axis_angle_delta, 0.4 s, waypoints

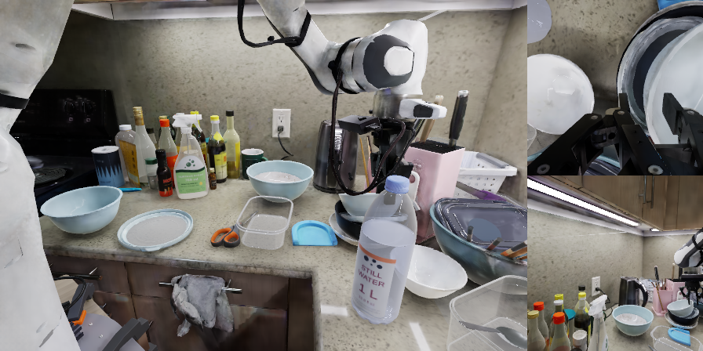R 595 -255 141, -9 -7 -99, 78 62 -11, 36. Camera -10 -354 400, 76 54 -36, 58 -81 0

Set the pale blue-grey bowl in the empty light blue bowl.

position: 0.0 0.2 -0.7; rotation: 0.60 -0.78 0.17 2.6; gripper: 3.6
